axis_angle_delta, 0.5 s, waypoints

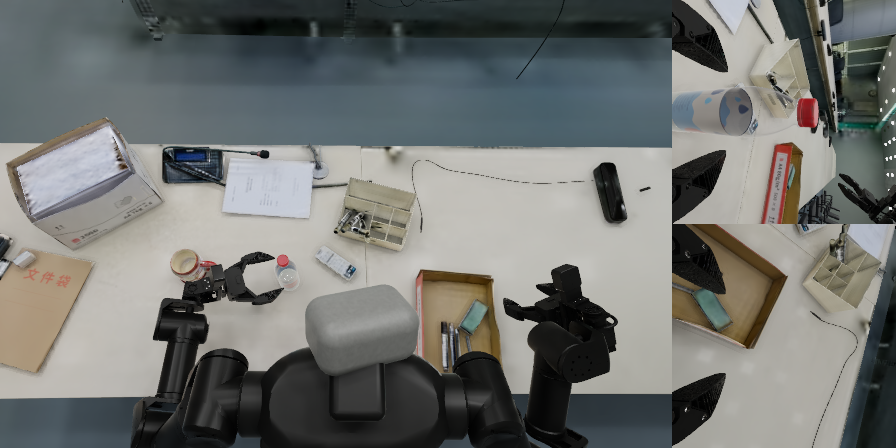R 270 -456 234, 52 19 -83, 37 -93 2, 92. L 348 181 118, 33 -91 -26, -94 -34 0, 92. Camera 8 41 1311, 38 -1 -92, 1 -100 2

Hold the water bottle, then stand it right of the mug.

left position: 0.9 -2.7 -0.7; gripper: 9.2
